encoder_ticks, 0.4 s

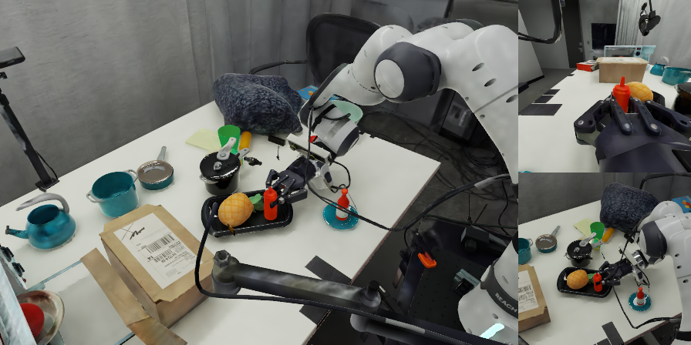R joints -14 56 -9 -97 74 83 22, 557 54 73, 2 99 -13, 100 -1 3, 28. Camera 109 588 747, 52 -57 -64, -74 -67 0
1894,2690,1946,946,2890,2991,2297,28

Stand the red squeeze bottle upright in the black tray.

1898,2693,1949,943,2862,2997,2304,0
